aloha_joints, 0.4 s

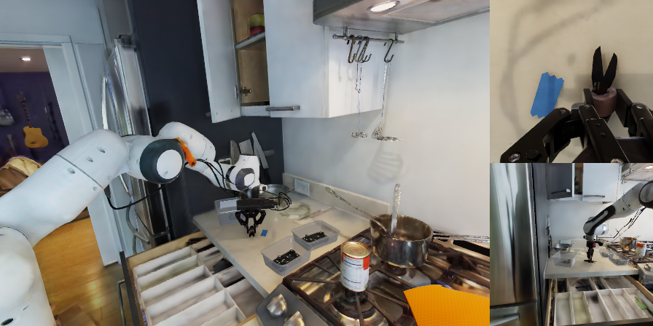R joints -3 56 6 -71 -4 126 -38, 745 30 24, -3 4 -100, -65 76 5, 27. Camera 6 -579 580, 75 62 -25, 62 -78 -9
[-0.048, 0.979, 0.112, -1.233, -0.065, 2.200, -0.671, 0.31]

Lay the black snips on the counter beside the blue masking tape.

[-0.031, 1.016, 0.092, -1.186, -0.086, 2.217, -0.657, 0.00]
